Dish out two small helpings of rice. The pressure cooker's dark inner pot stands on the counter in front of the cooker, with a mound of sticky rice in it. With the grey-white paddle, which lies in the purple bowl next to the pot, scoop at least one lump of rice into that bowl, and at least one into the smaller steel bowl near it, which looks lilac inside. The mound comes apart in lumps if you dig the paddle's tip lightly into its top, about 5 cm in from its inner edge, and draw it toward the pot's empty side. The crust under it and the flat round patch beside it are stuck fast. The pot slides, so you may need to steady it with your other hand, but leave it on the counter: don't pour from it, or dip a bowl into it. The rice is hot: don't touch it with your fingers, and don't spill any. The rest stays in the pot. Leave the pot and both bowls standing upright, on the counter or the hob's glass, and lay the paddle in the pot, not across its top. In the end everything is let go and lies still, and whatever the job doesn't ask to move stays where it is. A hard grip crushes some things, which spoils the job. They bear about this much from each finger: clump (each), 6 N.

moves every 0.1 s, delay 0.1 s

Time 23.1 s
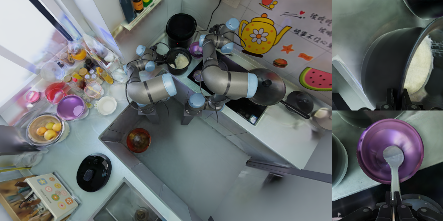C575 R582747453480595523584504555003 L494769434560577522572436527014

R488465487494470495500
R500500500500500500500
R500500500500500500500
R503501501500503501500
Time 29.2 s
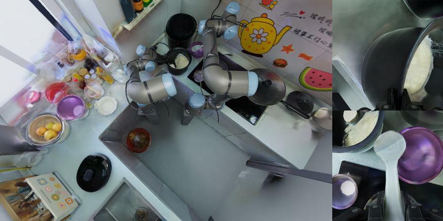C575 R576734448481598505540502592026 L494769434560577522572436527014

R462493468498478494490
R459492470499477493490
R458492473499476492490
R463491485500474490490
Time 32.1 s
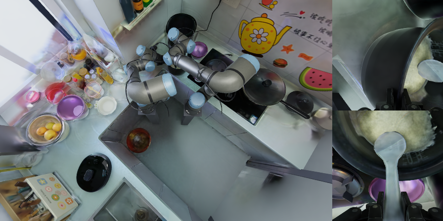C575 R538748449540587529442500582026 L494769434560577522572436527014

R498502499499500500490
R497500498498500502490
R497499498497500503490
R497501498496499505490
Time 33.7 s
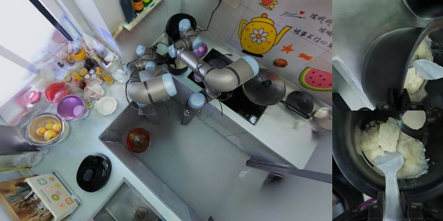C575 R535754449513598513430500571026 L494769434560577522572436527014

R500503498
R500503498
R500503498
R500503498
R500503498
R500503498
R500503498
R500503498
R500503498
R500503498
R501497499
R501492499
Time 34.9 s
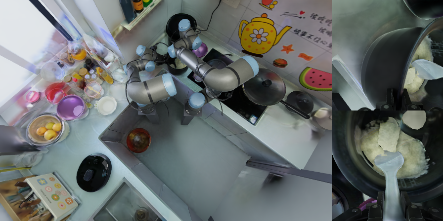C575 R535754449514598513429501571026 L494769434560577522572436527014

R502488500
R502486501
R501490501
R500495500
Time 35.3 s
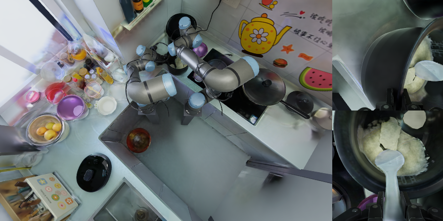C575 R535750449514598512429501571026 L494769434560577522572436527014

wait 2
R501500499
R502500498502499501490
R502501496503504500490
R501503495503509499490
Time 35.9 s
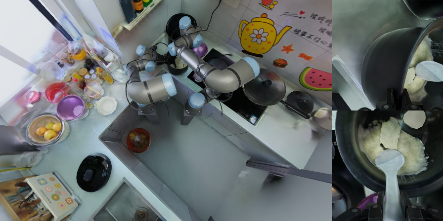C575 R536749449514598513429500571026 L494769434560577522572436527014

R499503496500509499490
R499503497498505501490
R499502498496501504490
R499503498495501506490
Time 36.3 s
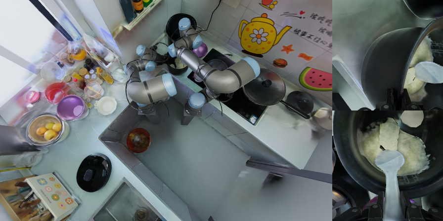C575 R536750447514598512436500577026 L494769434560577522572436527014

R499504498495499506490
R498504499496498505490
R499502500498498503490
hold
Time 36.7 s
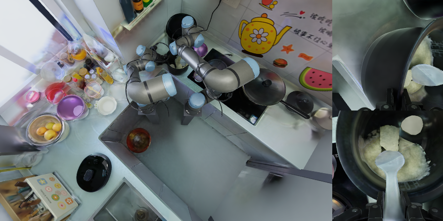C575 R535751447508599507435500576026 L494769434560577522572436527014

hold
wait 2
R499502501498498502490
R498503501496497504490
R498505501493495507490
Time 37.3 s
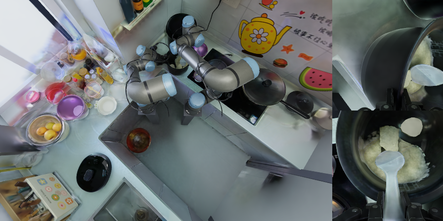C575 R535752447505600505434500575026 L494769434560577522572436527014

R497506501492494508490
R498507501492493508490
R498507501493494507490
R499505500496497504490
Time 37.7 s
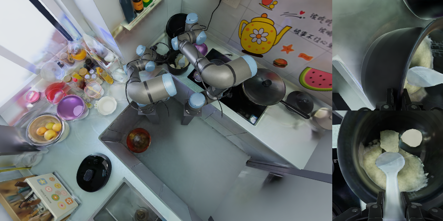C575 R534754448496600496428500570026 L494769434560577522572436527014

R499503499
hold
hold
hold
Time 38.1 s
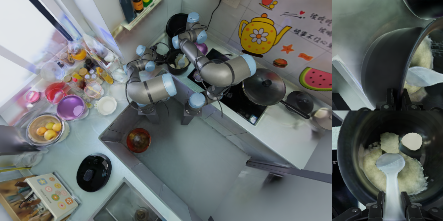C575 R534755448493600494427500568026 L494769434560577522572436527014

R499500499499499500490
R499499498498499501490
R498499498
R499499499498499501490
R502503502499501500490
R505506505499503500490
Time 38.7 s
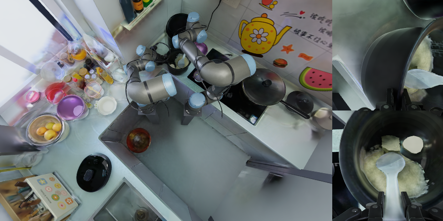C575 R533754447493599491426500567026 L494769434560577522572436527014

R506512507500504500490
R504515508499502501490
R502516506498501502490
R502514505498500502490
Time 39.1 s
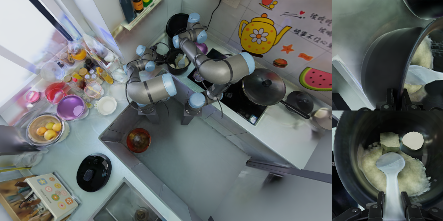C575 R535759449492599490428501570026 L494769434560577522572436527014

R502508504502500499490
R502504503505500495490
R502500502510500490490
R503499502512500488490
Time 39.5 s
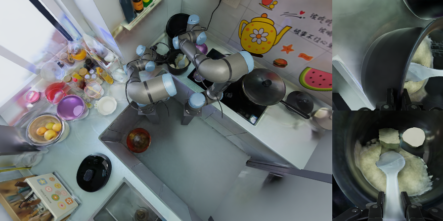C575 R535762450494600493428501570026 L494769434560577522572436527014

R503499502513500487490
R502500502512500488490
R501500502510500491490
R501500502508500493490
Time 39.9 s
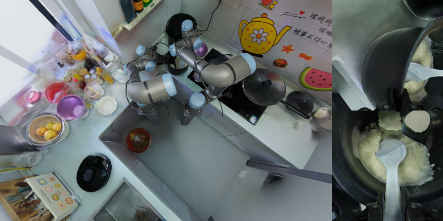C575 R536761451510599508428501570026 L494769434560577522572436527014

R501499501504500497490
R500497501
R500497501
R500498501
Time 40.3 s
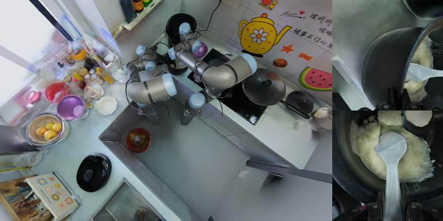C575 R536761451514598513428501570026 L494769434560577522572436527014

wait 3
R501500500
R501501500499501501490
R500502499
R500504499497501502490
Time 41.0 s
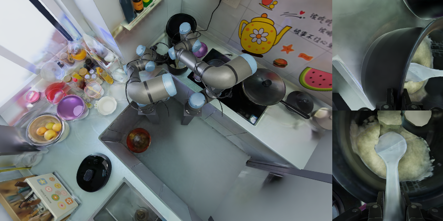C575 R536761451513598513429500570026 L494769434560577522572436527014

R497505498496497502490
R495505498495495503490
R493505497495494504490
R495506497495495504490
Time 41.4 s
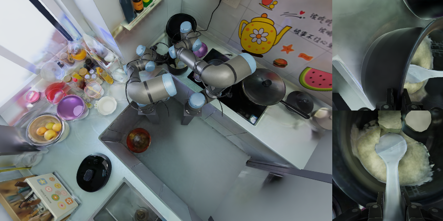C575 R535762451509599509426501568026 L494769434560577522572436527014

R497509498493496506490
R498510499492497507490
R499514501490498508490
R499516502490498508490
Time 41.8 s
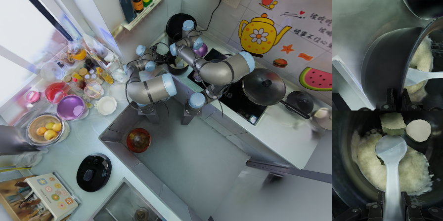C575 R534765450501600501423501564026 L494769434560577522572436527014

R496516501491497507490
R494514499493497506490
R490511498494496504490
R490510498494496504490
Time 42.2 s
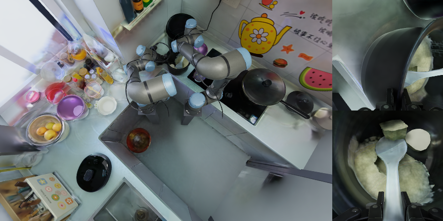C575 R532770450493599491421500561026 L494769434560577522572436527014

R489508499494496504490
R490509500493495505490
R492504503492495505490
R494501505492495505490
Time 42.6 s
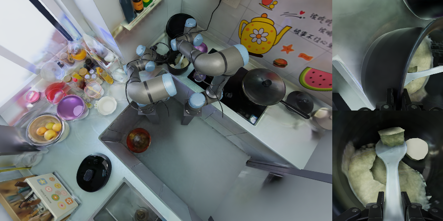C575 R529773450488598482418500557026 L494769434560577522572436527014

R497495505493498505490
R499494504493499505490
R501492503494501504490
R502493502495501503490
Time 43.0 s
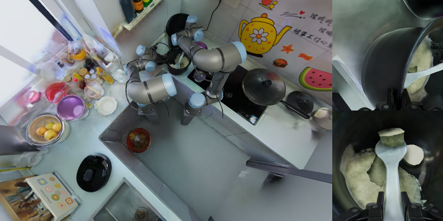C575 R528771452483595473416500554026 L494769434560577522572436527014

R501496500497502501490
hold
hold
hold
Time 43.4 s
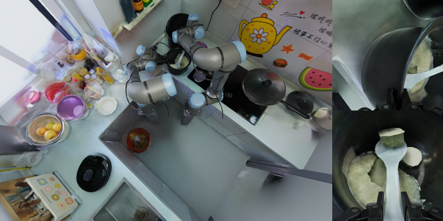C575 R528769452481594471417500556026 L494769434560577522572436527014

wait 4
R501499501498500501490
R502497501497501502490
R506493501493503505490
R509490500490506508490
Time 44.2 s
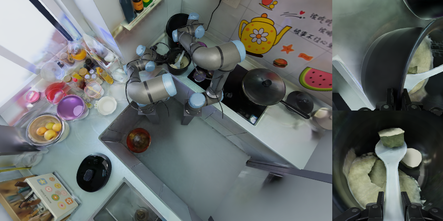C575 R528769453479592468417501556026 L494769434560577522572436527014

R512488500487508510490
R513487499487510510490
R516486497488513510490
R518484495489516511490
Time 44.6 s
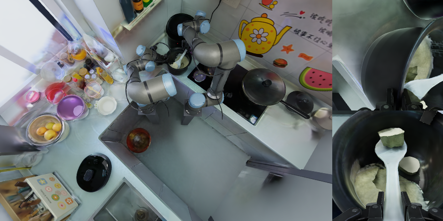C575 R532764452465583457423501564026 L494769434560577522572436527014

R521484490490519512490
R522483486490521512490
R523485482493522510490
R523486480495522508490
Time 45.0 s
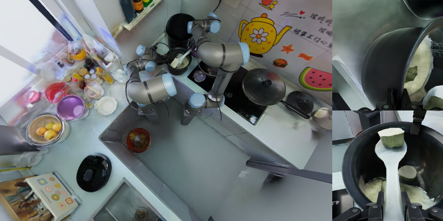C575 R540759449443571458441501581026 L494769434560577522572436527014

R528489473498524504490
R534491466499526502490
R541493457500527501490
R545495452500526501490
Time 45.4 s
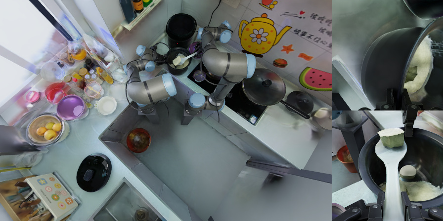C575 R551755438429566476468501595026 L494769434560577522572436527014

R547496448500526500490
R546497448500527500490
R543499448501527500490
R540500449501527500490
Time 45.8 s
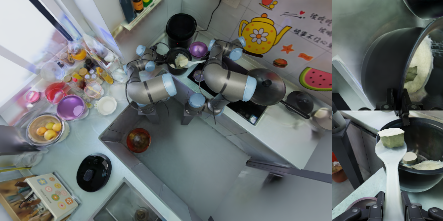C575 R567754420425566500501501600026 L494769434560577522572436527014

R539502450500526500490
R539502450500527500490
R536504455500524500490
R533505460500521500490
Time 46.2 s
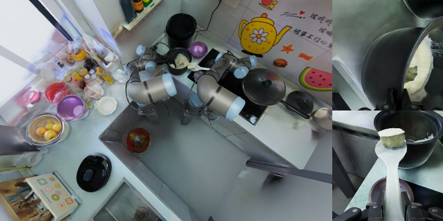C575 R582754402429566525534501594026 L494769434560577522572436527014

R529514470500515500490
R527522474500512499490
R522529481500508499490
R518531485499507499490
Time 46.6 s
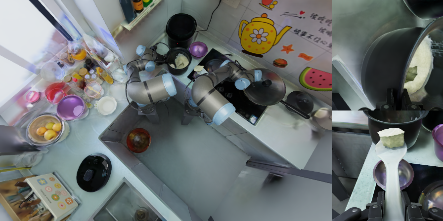C575 R593760391436566538552500586026 L494769434560577522572436527014

R512524491499504500490
R508517494
R504507498
R502503499
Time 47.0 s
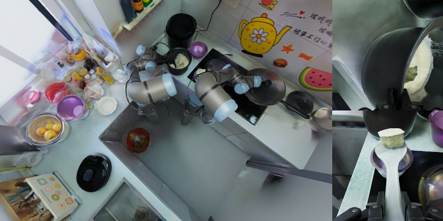C575 R597768388438567541556501583026 L494769434560577522572436527014

hold
hold
R499507499
R499513499
R499522498499501498490
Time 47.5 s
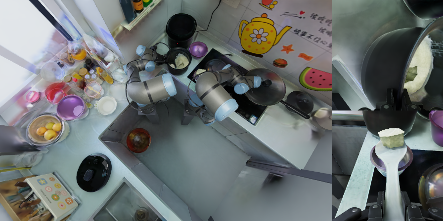C575 R597769388438567541556501583026 L494769434560577522572436527014

R500525498498501497490
R499515499494501491490
R498501501491500487490
R494483504486500479490
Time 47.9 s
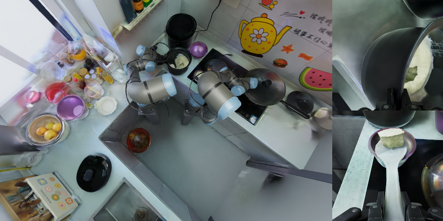C575 R597776387443573538557501582026 L494769434560577522572436527014

R492475507483500476490
R488470510481500472490
R487471511480500472490
R483472514480500472490
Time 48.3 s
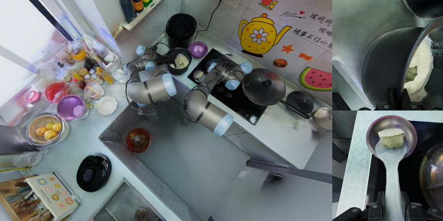C575 R594767390469593520557501582026 L494769434560577522572436527014

R481473516480500471490
R478477517481500471490
R478480517481500472490
R475481518481500472490
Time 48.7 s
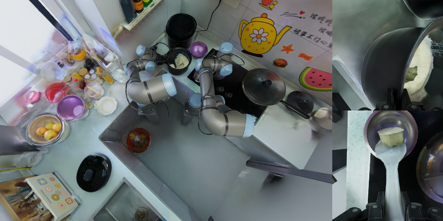C575 R587758395505600495557501582026 L494769434560577522572436527014

R474481519480500472490
R481482513486500479490
R490485508490500486490
R499480500496500494490
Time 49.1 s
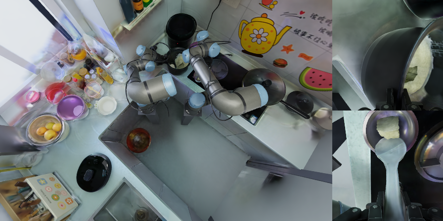C575 R579752400535590474558501582026 L494769434560577522572436527014

R502475499498500497490
R504466499502498502490
R504462501503495504490
R505456508506486510490
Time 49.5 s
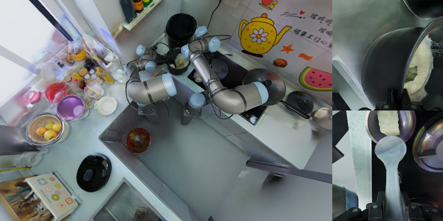C575 R579742400537589473556501583026 L494769434560577522572436527014

R507455514508479514490
R506462525508473518490
R503471532507472518490
R493485544504470515490
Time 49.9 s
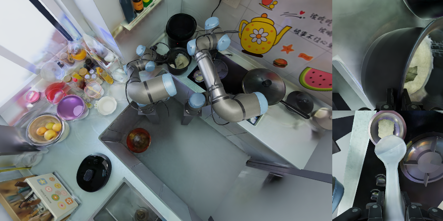C575 R581727407526596490532502595026 L494769434560577522572436527014

R484493552503469512490
R471501562500470508490
R465501566500472507490
R459502569499473505490
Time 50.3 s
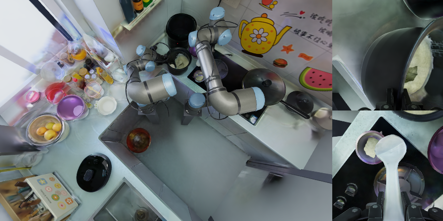C575 R574725426513599499494501600026 L494769434560577522572436527014

R458502568499473504490
R455502565499471503490
R453501564499470502490
R451503552500468501490
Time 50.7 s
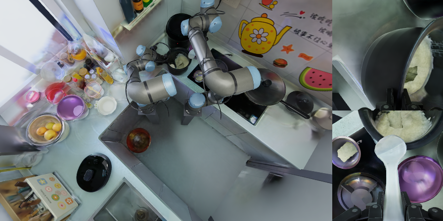C575 R558725450508600502460502591026 L494769434560577522572436527014

R451505542500468500490
R449512522501467499490
R447515513502468499490
R458515502502476499490
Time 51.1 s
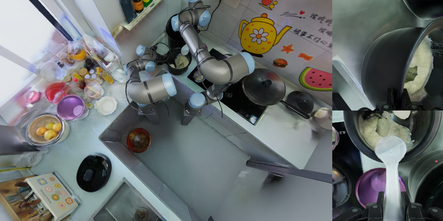C575 R540728464506600505426502568026 L494769434560577522572436527014

R471509500501484499490
R488505499500493499490
R495502500
hold
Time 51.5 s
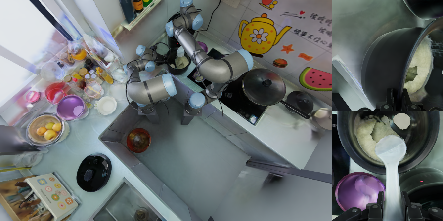C575 R530731464506600507415502552026 L494769434560577522572436527014

hold
hold
R498501501503498499490
R495502502507496497490
R489509501514490493490
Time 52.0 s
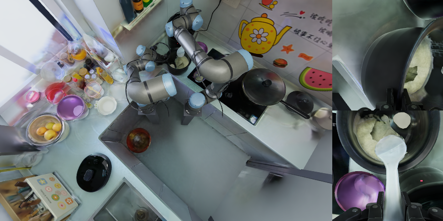C575 R530732464507599509414501551026 L494769434560577522572436527014

R486514501519485490490
R487524500519484491490
R490528500517486493490
R495529499511491497490
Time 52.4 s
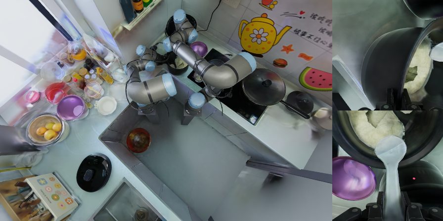C575 R525738465514594532407501536026 L494769434560577522572436527014

R496525499507493498490
R499519500502497499490
R499517500
R500512499
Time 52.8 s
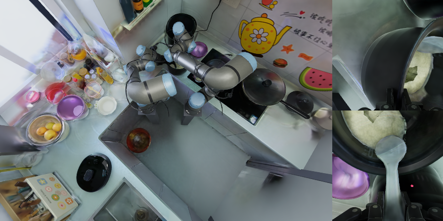C575 R524747465513590541404501529026 L494769434560577522572436527014

R499510498
R498505496
R498503495
R497501493
